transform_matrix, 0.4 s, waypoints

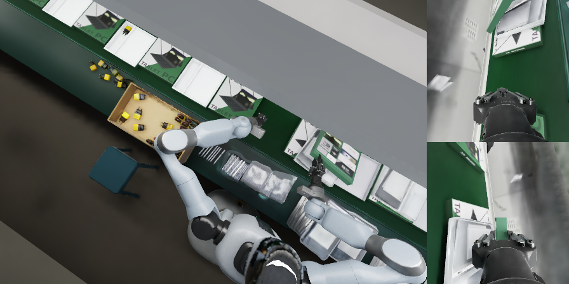R 558 -135 195, 91 22 -35, 38 -14 91, 29. L 615 201 166, 63 -31 -71, -76 -7 -64, 0. Camera 137 264 1368, 17 10 -98, 53 -85 0
right matrix: -0.155 0.384 0.910 0.558 0.965 -0.138 0.223 -0.135 0.211 0.913 -0.349 0.195; gripper: 0.029
left matrix: -0.149 -0.763 0.629 0.615 -0.949 -0.068 -0.307 0.201 0.277 -0.643 -0.714 0.166; gripper: 0.000

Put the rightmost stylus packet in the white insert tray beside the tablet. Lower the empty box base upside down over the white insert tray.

right matrix: -0.157 0.386 0.909 0.556 0.965 -0.133 0.224 -0.127 0.208 0.913 -0.352 0.180; gripper: 0.000
left matrix: 0.009 -0.770 0.638 0.636 -0.972 -0.157 -0.176 0.217 0.235 -0.619 -0.749 0.124
